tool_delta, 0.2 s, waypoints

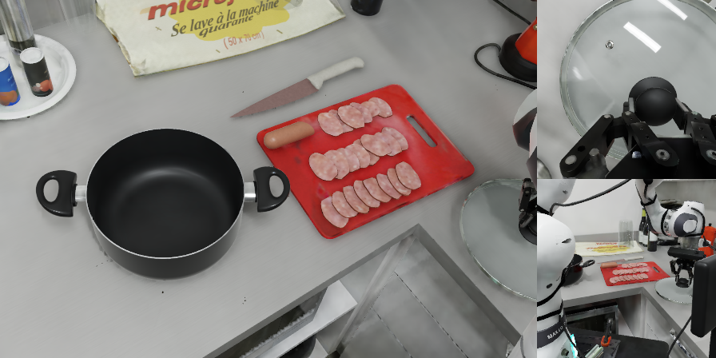R 547 795 501, -1 100 -2, -97 -1 24, 46. Camera 857, 9 81 57, 99 -10 0

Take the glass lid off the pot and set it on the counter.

R493496516502498500460
